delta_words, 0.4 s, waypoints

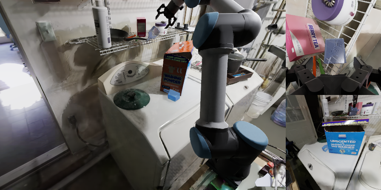R 133 141 1101, -52 79 33, 73 61 -32, 85. Camera 558, 1 57 82, 100 -2 0

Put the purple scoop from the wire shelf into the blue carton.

R left 8 down 18 away 4 tipaway 0
